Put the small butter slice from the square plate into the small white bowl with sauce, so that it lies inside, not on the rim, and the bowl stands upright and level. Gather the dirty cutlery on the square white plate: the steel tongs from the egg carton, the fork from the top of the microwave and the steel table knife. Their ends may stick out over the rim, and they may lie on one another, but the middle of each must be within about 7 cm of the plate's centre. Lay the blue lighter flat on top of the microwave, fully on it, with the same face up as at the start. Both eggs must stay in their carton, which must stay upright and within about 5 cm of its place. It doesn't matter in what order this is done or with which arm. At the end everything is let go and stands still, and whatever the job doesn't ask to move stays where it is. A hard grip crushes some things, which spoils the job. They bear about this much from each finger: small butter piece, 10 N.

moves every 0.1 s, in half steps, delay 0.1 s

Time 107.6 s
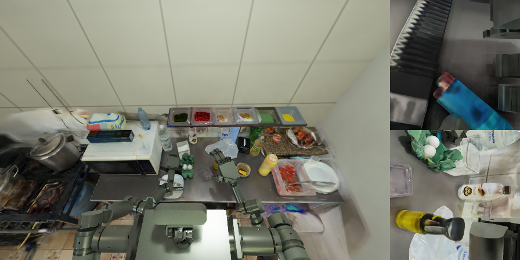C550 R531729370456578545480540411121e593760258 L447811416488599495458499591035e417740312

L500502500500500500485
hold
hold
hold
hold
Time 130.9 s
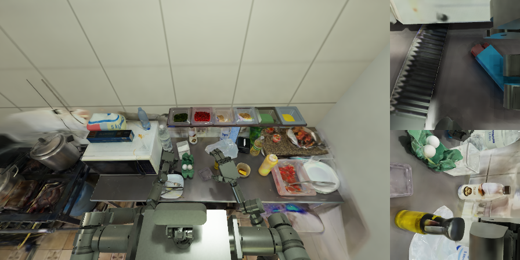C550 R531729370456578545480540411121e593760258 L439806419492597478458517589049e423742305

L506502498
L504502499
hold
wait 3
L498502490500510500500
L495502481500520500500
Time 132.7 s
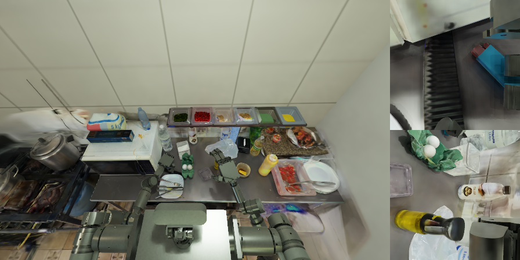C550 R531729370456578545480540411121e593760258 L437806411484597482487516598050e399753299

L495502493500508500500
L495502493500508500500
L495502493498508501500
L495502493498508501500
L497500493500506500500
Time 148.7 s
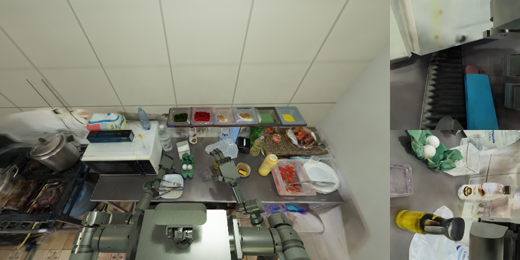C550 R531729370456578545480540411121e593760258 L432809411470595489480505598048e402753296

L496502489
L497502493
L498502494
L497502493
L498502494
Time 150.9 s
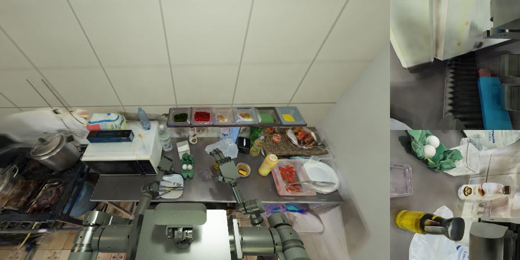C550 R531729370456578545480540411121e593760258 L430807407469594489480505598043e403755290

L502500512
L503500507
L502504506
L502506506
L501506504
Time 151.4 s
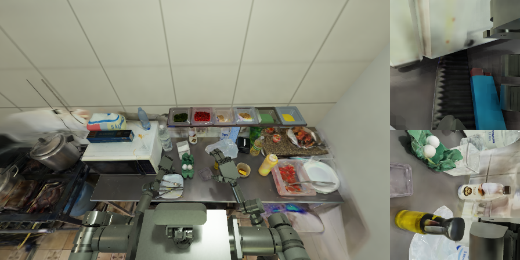C550 R531729370456578545480540411121e593760258 L431808409469594489480505598042e403754293

L500506504
L501504504
L500504500
L499506498
L499506498
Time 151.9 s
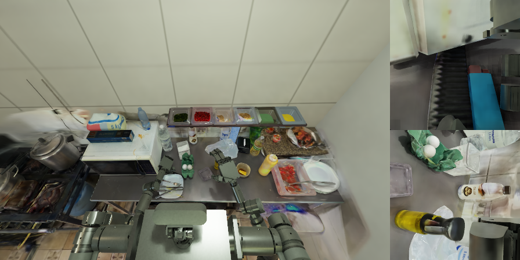C550 R531729370456578545480540411121e593760258 L431810410469595489480505598042e402754294

L499504498
L499504498
hold
L497502499
L497502497
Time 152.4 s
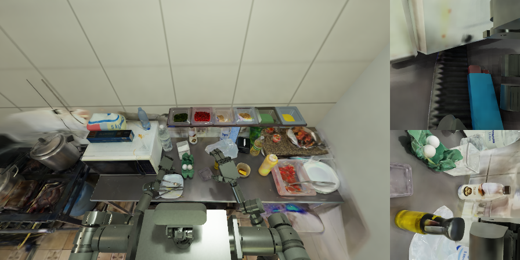C550 R531729370456578545480540411121e593760258 L431810410470595490480504598042e402754294

L498500494
L498500494
L498502494
L499502496
L499502496
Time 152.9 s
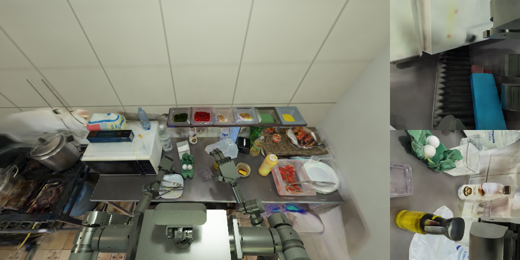C550 R531729370456578545480540411121e593760258 L431810409470595490480504598043e401755293

L500500496
hold
hold
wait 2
L499498498
L499494498
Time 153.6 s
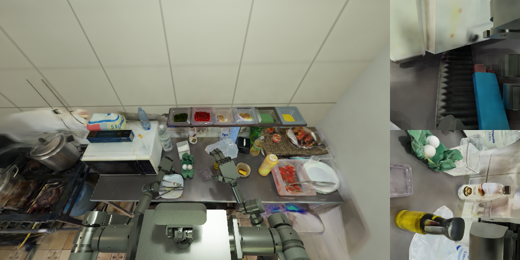C550 R531729370456578545480540411121e593760258 L431810408470595490480504598044e401755292

L499492498
L499490496
L498490494
L497488493
L496488491
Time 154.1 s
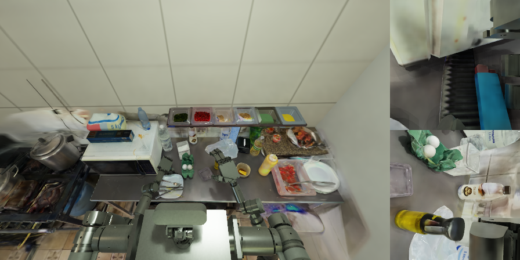C550 R531729370456578545480540411121e593760258 L430808407470595490480504598045e402755290

L496490491
L498496494
hold
hold
hold
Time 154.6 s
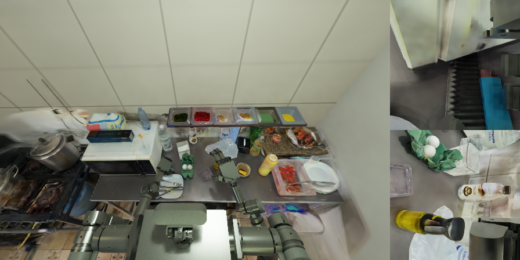C550 R531729370456578545480540411121e593760258 L430807405470595490480505598044e403756288

L500498506
L502500512
L502502512498500501500
L502500510
L500500506
L500504504
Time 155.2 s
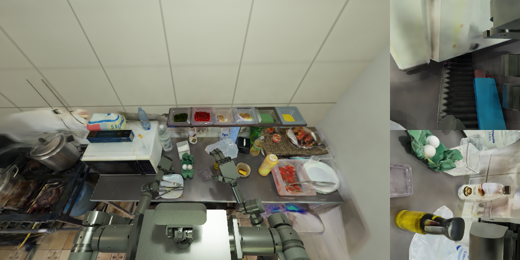C550 R531729370456578545480540411121e593760258 L430807407469595489480505598044e403755291

L502506506
L502506506
L500504504
L500504504
L501502504
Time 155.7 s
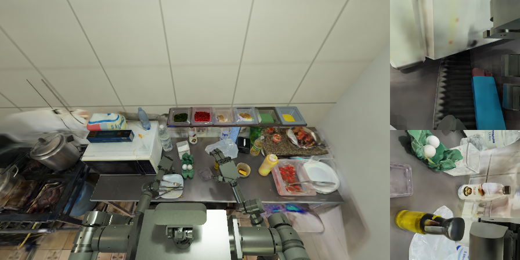C550 R531729370456578545480540411121e593760258 L430809408469594488481506598044e403755293

L500502500
L499504498
L499504498
L500504500
L498504501
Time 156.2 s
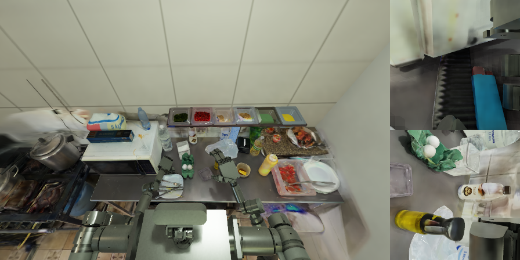C550 R531729370456578545480540411121e593760258 L430810408469594488481506598044e402755293

L497504499
hold
L499500498
L499500496
L499502496
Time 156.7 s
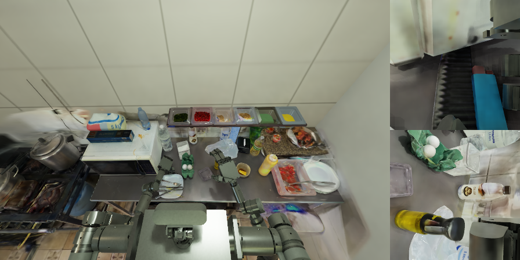C550 R531729370456578545480540411121e593760258 L430810408469595489480505598043e402755293

L499500496500500500506
L499500496500500500506
hold
hold
hold
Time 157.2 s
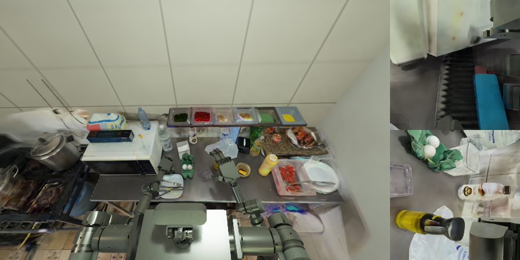C550 R531729370456578545480540411121e593760258 L430810408469595489480505598047e402755292

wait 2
L499498498
L499498496
L500496496
L499494496
L496492495
L498490494
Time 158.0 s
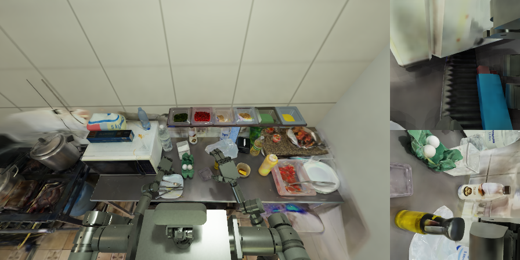C550 R531729370456578545480540411121e593760258 L430809407469595489480505598049e402755291

L500490494
L499488492
L498490490
L498492488
L498492488
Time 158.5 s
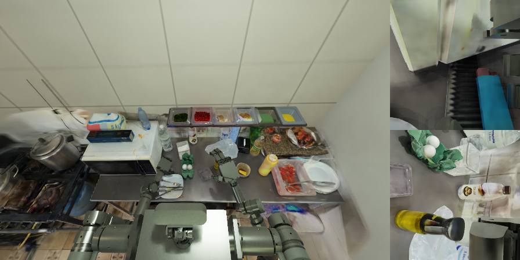C550 R531729370456578545480540411121e593760258 L429806405469595489480505598050e403756288

L498490488
L498492488
L497494486
L499496485498498501500
L499498487
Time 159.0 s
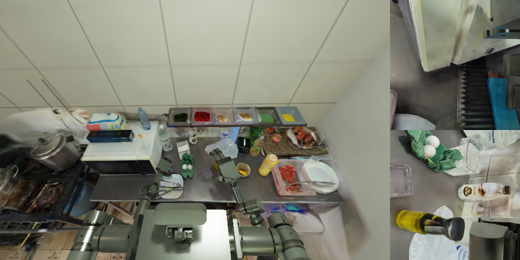C550 R531729370456578545480540411121e593760258 L429804401469594489480505598049e405756284

L501498491498498501500
L499498492496498501500
L501498491
L501498491496498501500
L499500492
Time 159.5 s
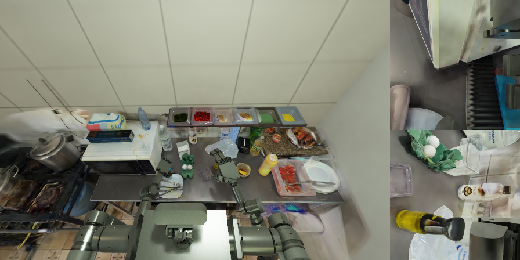C550 R531729370456578545480540411121e593760258 L429804399469594486479508597049e409756281

L500500494
L500498494498498501500
L500498494496498501500
L500498496
L500498496498498501500
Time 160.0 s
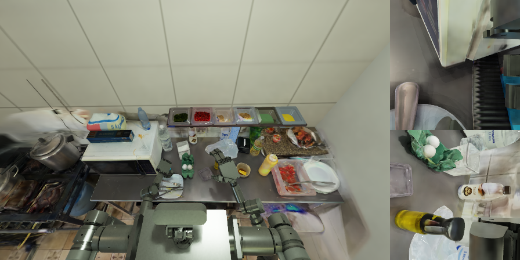C550 R531729370456578545480540411121e593760258 L429804397468593483477510597049e414755280

L500498496
L502492495496498501500
L502484495
L501490497
L499498498
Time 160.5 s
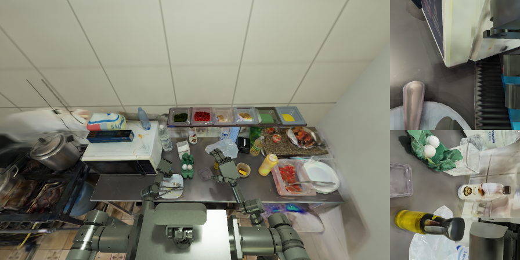C550 R531729370456578545480540411121e593760258 L429802396467593481476512596049e418753279

hold
hold
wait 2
L504500500493512494500
L511500500488526485500
L510500503487530484500
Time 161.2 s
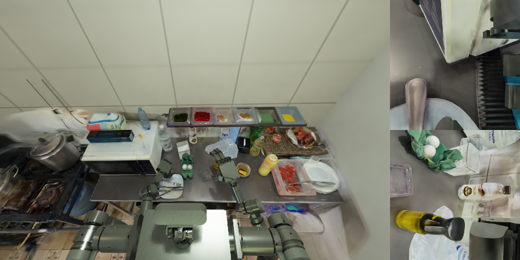C550 R531729370456578545480540411121e593760258 L430802395469593479483516597049e414754281

L511500502488530485500
L511502502488530485500
L509504501488526485500
L505508502495514491500
L501514502
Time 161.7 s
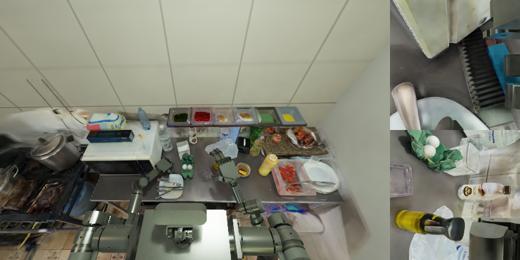C550 R531729370456578545480540411121e593760258 L433803396476594476510527596049e394756291

L502512499
L500506500
L500506500
L500506500
L501504502
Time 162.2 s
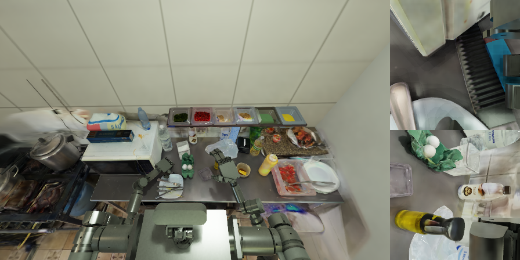C550 R531729370456578545480540411121e593760258 L433805396477594476511527596049e392756292

L504502505499494498500
L507502508501490497500
L507502508502492499500
L505500507502494499500
L507500506502494499500
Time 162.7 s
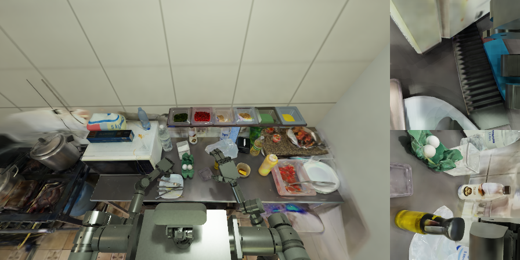C550 R531729370456578545480540411121e593760258 L435805398478595476507526596048e395756292

L507502506502492499500
L504502505500494500500
L504500505499496498500
L504500505502496499500
L503500503502494499500
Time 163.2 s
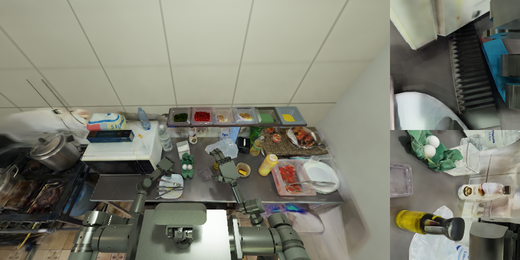C550 R531729370456578545480540411121e593760258 L436806399480595476501525597047e399756292

L503500503
L503502503
L503500503500496500500
L503500503
L503500503502496499500
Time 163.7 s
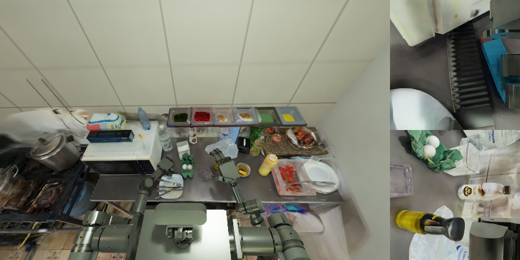C550 R531729370456578545480540411121e593760258 L437806400481595476498524597047e402755291

L501500504
L503502503500496500500
L503500503
L503500503501496497500
L503502503
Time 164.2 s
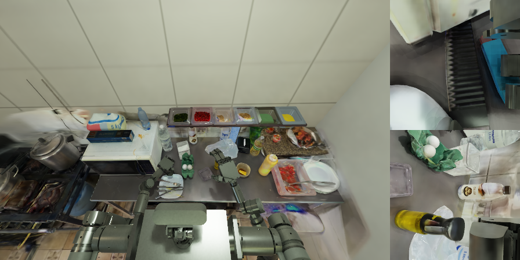C550 R531729370456578545480540411121e593760258 L437806401483596476495523597047e404755291

hold
hold
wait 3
L509500507500488500500
L518500514499476498500
L521500515499474498500
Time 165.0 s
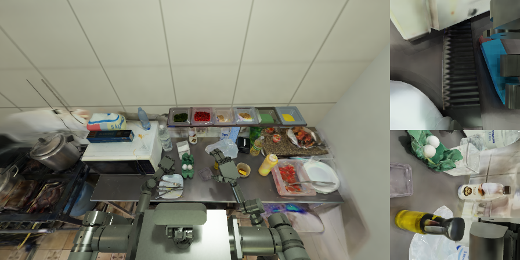C550 R531729370456578545480540411121e593760258 L439806403485596476488523597047e409754291

L523498515501476497500
L512500508501486497500
L512500508499486498500
L513500512500482500500
L513498510502486499500
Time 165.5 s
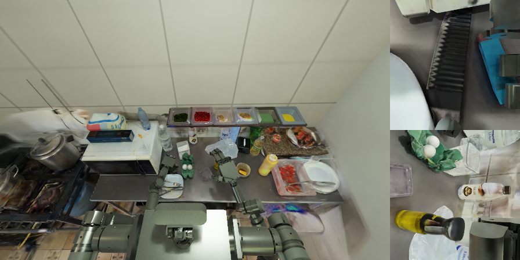C550 R531729370456578545480540411121e593760258 L443806406492596474471523593047e424747292

L513498510501486497500
L511500511499486498500
L511498511499486498500
L510498509499488498500
L509498507502490499500
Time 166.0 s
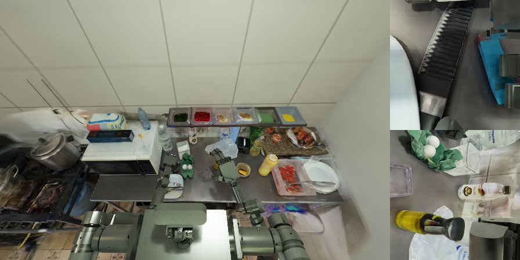C550 R531729370456578545480540411121e593760258 L446806409496596473459523588047e432741296

L507500508502490499500
L505500507500490500500
L507498506500492500500
L507498506499494498500
L505498507501494497500
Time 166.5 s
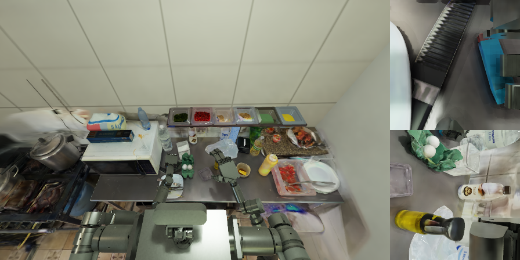C550 R531729370456578545480540411121e593760258 L447806411498596473452523585047e435738299

L504498505
L501488502
L500476500
L502486499
hold
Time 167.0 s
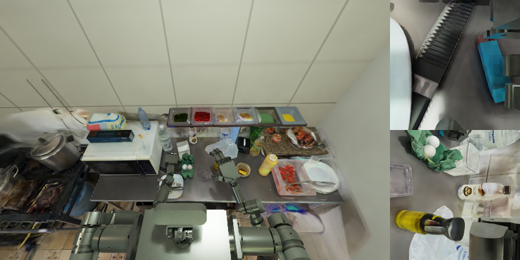C550 R531729370456578545480540411121e593760258 L449803411501596473451523584049e437736299

hold
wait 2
L491500504503504503500
L484500508506510504500
L478504509507514506492
L476504509507518508492
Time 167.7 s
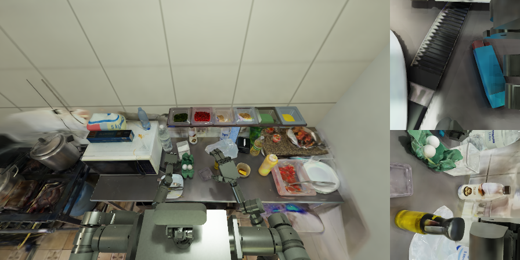C550 R531729370456578545480540411121e593760258 L446803412497597476454520587044e433739298

L474504510509518507505
L475502512509516507500
L476502511507516508500
L476504509507514506500
L480502510506512504500
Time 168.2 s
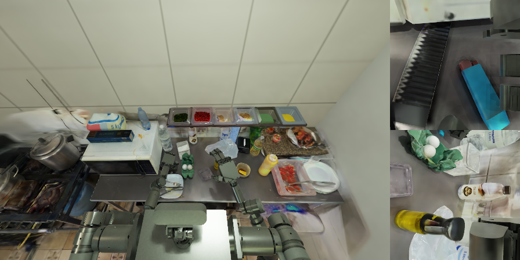C550 R531729370456578545480540411121e593760258 L440804414488598484467511594040e417748298

L481502507505512507500
L483502506505510507500
L486502508506508504500
L486500508505508502500
L487500505503508503500
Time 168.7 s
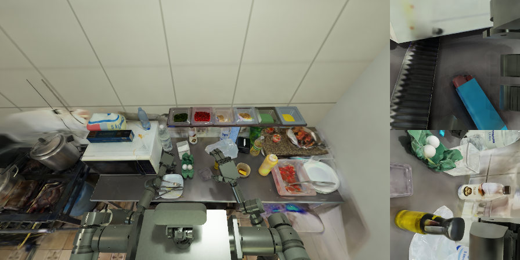C550 R531729370456578545480540411121e593760258 L437805416483598490477505597040e404751300

L489500504503508503500
L491500505503506503500
L491502505
L494504502503502501500
L496504501503504501500
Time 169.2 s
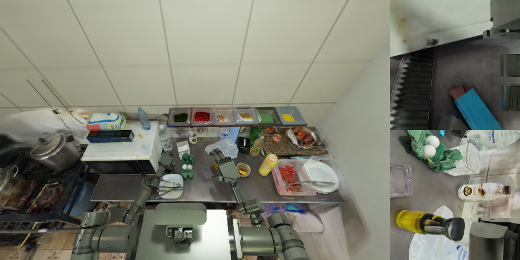C550 R531729370456578545480540411121e593760258 L434805417481598494482503598040e395751303

L494504502
L495504504501502502500
L497504503
L496502501503502501500
L496502501
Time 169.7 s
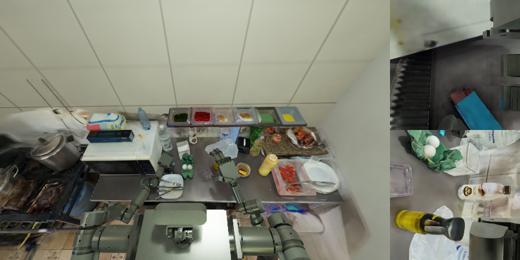C550 R531729370456578545480540411121e593760258 L433806418480598496484501599040e392750305

L496502501501502502500
hold
L498502501
L498504501
L500504500
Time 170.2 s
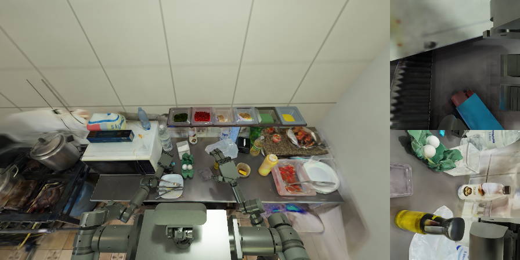C550 R531729370456578545480540411121e593760258 L433807418479598496485501599040e390750306

L501504502
L501504502
L500504500
hold
hold
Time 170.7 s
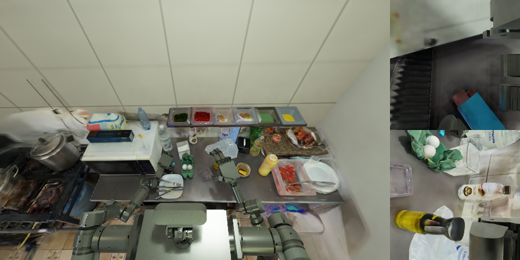C550 R531729370456578545480540411121e593760258 L433808418479598496485501599040e390749307

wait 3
L501502502502500499492
L501504504502500499492
L500502504
L500502504
L501504502502498499500
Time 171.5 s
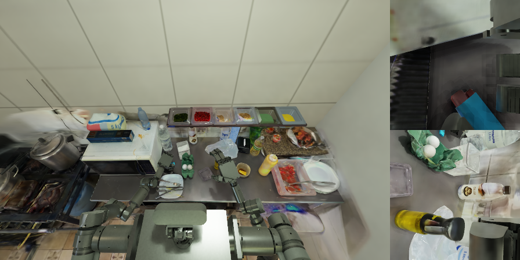C550 R531729370456578545480540411121e593760258 L433809419480598497485500599032e390749308

L501504502
L501504502
L501506502
L500504500
L500504500
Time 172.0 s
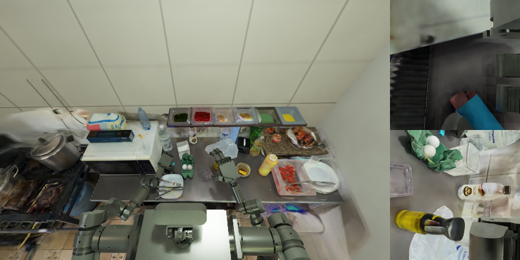C550 R531729370456578545480540411121e593760258 L432810419479598497484499599032e390748309

L500506500
hold
L501502502
L502504499
L500504500
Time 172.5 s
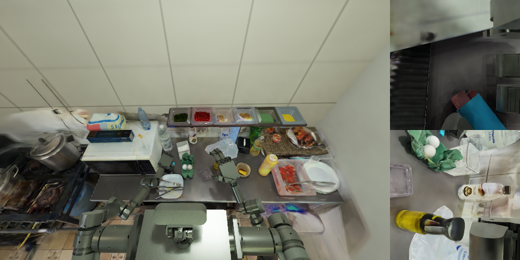C550 R531729370456578545480540411121e593760258 L432811419479598497484499599032e390748309

L500504500
L500504500
L500506500
L502506499
L500500500
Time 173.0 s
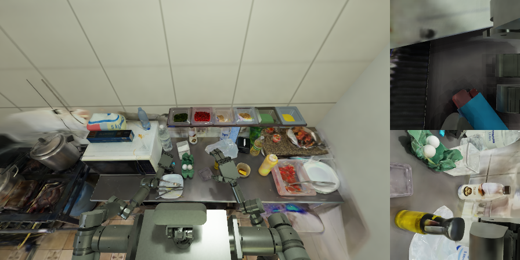C550 R531729370456578545480540411121e593760258 L432812419480598498484499599031e391747310

L500500500
hold
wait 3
L502502499
L504504499
hold
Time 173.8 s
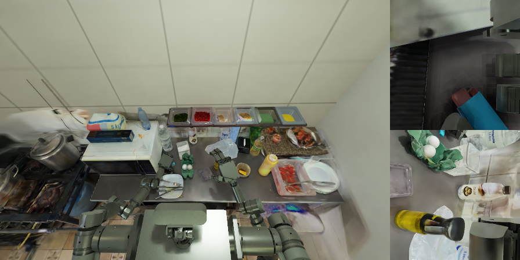C550 R531729370456578545480540411121e593760258 L433812420480598498484498599031e391747310

L500502500500500500490
L500504500500500500490
hold
hold
hold
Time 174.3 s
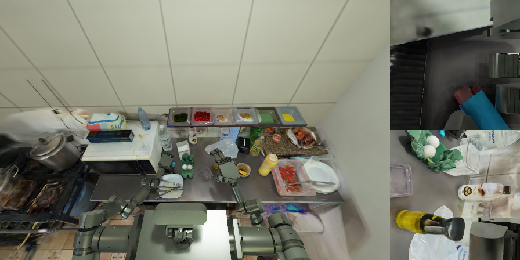C550 R531729370456578545480540411121e593760258 L433812420480598499484498599023e391747311

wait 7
L500494500
L502486499
L502486499
L503486501
L502492499
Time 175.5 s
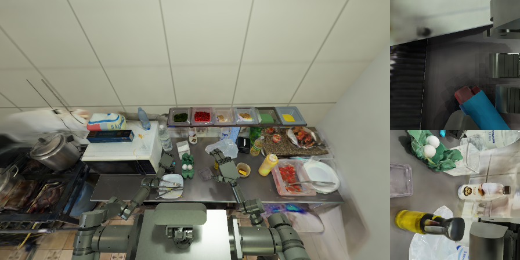C550 R531729370456578545480540411121e593760258 L434810419480598498484499599023e391748309

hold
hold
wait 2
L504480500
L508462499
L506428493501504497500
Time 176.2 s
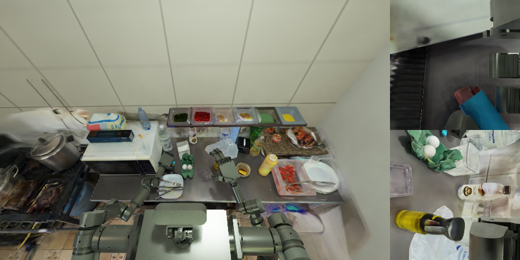C550 R531729370456578545480540411121e593760258 L434806419479598498484498599023e392749306

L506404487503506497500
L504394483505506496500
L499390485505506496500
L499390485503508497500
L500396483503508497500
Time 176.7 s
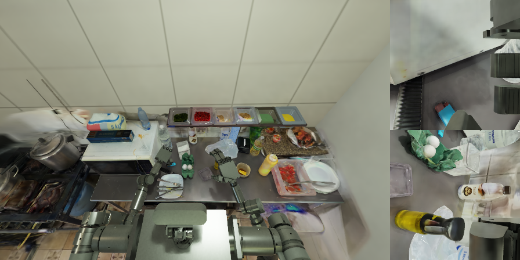C550 R531729370456578545480540411121e593760258 L435779416482598503490495599022e396754297

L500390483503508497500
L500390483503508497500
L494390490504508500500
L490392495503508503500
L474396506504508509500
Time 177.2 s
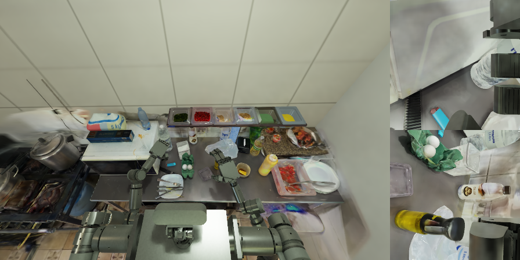C550 R531729370456578545480540411121e593760258 L434750413484598507497493600022e400752301

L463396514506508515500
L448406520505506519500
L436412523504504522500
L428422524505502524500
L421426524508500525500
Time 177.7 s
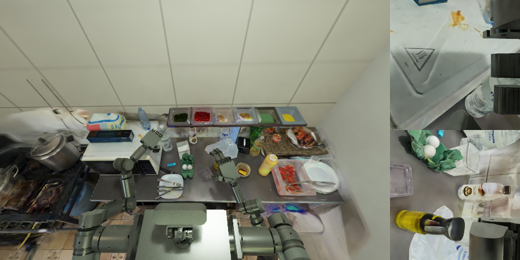C550 R531729370456578545480540411121e593760258 L421725417469594512504489599022e395743318

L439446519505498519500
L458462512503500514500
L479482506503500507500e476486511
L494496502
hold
